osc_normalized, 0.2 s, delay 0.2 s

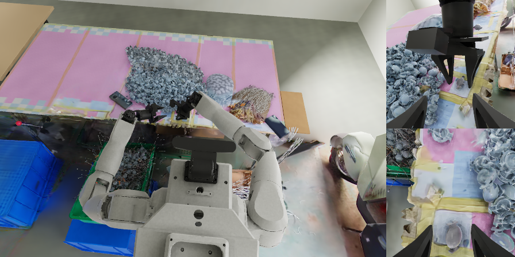R 673 158 25, -2 55 -83, 100 3 0, 44. L 632 234 106, 49 -80 -34, -86 -39 -32, 51. Camera -165 14 1214, 54 3 -84, 9 -100 2

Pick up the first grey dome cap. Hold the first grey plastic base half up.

[-0.001, 0.002, 0.049, 0.000, 0.000, 0.000, -0.01, 0.000, 0.000, 0.000, 0.000, 0.000, 0.000, -0.13]
